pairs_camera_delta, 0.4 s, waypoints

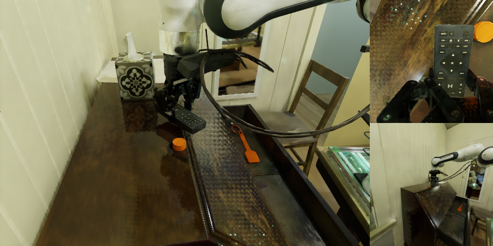R -13 -22 620, -1 84 55, -74 36 -56, 53. Camera 744, 0 -84 -54

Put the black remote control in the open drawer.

position x=+109 y=+1 z=+24 rotation rx=-0.6 ry=+0.9 rz=-0.7 grip=-40
